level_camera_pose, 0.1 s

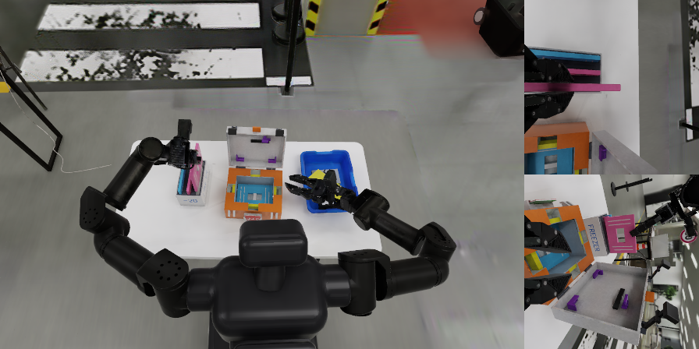R 135 1122 593, -83 30 47, 50 2 86, 31. L -256 1092 668, 1 91 41, 100 0 -3, 12. Camera 1339, 2 87 49, 100 -2 0
R534780398417530547550502586031 L436773417501591541600500497012

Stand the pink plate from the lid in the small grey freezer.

R544780398419534548552503585031 L436777417501591541600500497000
